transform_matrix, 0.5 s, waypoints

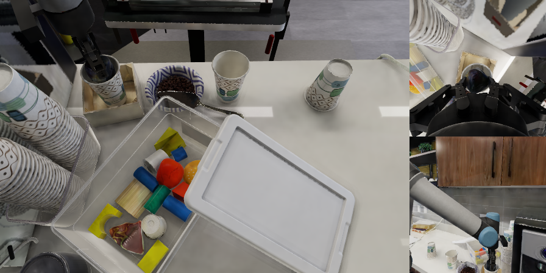R 440 -223 139, 0 0 -100, -87 -50 0, 51. Camera 848 20 579, -45 -1 -89, 0 100 -1
matrix: 0.498 -0.867 -0.001 0.440 -0.867 -0.498 0.002 -0.223 -0.002 0.000 -1.000 0.139; gripper: 0.051

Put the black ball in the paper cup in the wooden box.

matrix: 0.499 -0.867 -0.002 0.440 -0.867 -0.499 0.002 -0.223 -0.003 0.001 -1.000 0.140; gripper: 0.085
